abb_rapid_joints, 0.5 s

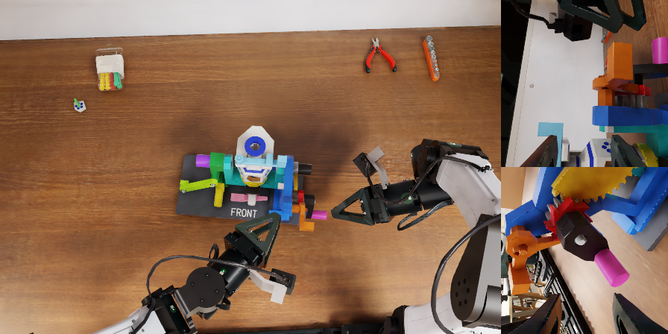R joints -11 97 56 -74 -58 -46, 235 -151 136, -5 87 -48, 31 -45 -84, 35. L joints -61 64 11 48 -16 82, 206 -18 185, 71 -69 -12, -17 -1 -99, 36. Camera 33 35 906, 36 -2 -93, -4 -100 1
T_ROB_R: MoveAbsJ [-11.1,96.7,56.1,-74.0,-57.5,-45.8], vmax, fine, tool0;
T_ROB_R: g_MoveTo 34.9;
T_ROB_L: MoveAbsJ [-60.7,64.4,10.6,48.1,-16.1,82.1], vmax, fine, tool0;
T_ROB_L: g_MoveTo 35.6;

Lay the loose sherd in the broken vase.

T_ROB_R: g_MoveTo 36.0;
T_ROB_L: MoveAbsJ [-50.0,61.4,14.4,41.1,-14.7,68.8], vmax, fine, tool0;
T_ROB_L: g_MoveTo 29.9;
